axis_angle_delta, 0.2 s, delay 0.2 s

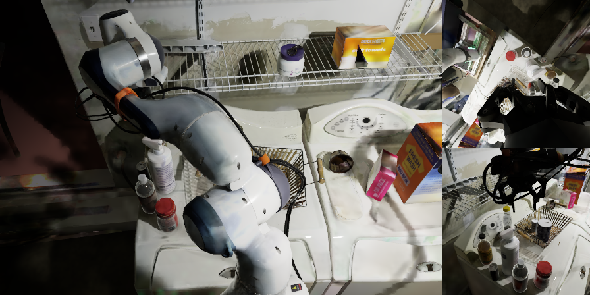R 476 257 380, -9 -10 -99, 85 52 -13, 64. Camera -237 114 1102, 65 -6 -76, -9 -100 1

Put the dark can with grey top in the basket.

position: 3.5 4.8 -4.3; rotation: -0.51 -0.21 -0.84 8.6; gripper: 6.4
